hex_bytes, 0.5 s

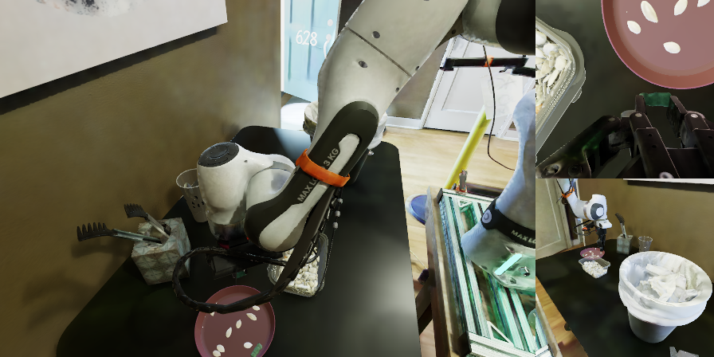R -90 569 367, 0 100 2, -94 0 -34, 27. Camera 655, -2 61 79, 100 3 0

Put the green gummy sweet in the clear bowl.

4B96E37838158004C0FED
